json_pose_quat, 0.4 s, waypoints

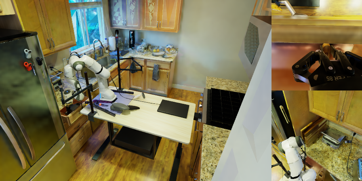R 274 343 -141, 14 -1 -99, 0 100 -2, 24. Camera -1023 1468 1090, 32 -80 -50, -93 -38 0
{"arm": {"position": [0.274, 0.343, -0.141], "rotation": [0.072, -0.002, 0.997, -0.007], "gripper": 0.024}}

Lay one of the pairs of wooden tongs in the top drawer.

{"arm": {"position": [0.274, 0.345, -0.141], "rotation": [0.080, 0.000, 0.997, -0.002], "gripper": 0.040}}
